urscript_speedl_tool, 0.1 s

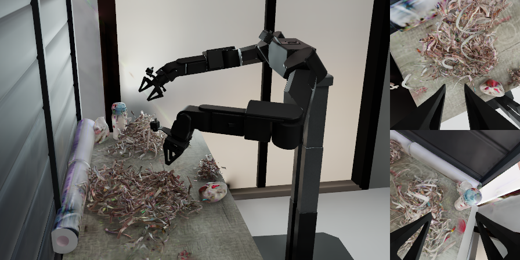R -243 608 2171, -73 62 -28, -55 -29 78, 84. L -82 621 1416, -35 93 12, 29 -1 96, 35. Camera 848, 0 34 94, 100 0 0

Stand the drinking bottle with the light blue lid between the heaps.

speedl(in_tool([-0.031, 0.056, 0.025, -0.35, 0.12, 0.67]), a=5) # right
rq_move(29) # right
speedl(in_tool([0.000, 0.000, 0.000, 0.00, 0.00, 0.00]), a=5) # left
rq_move(162) # left
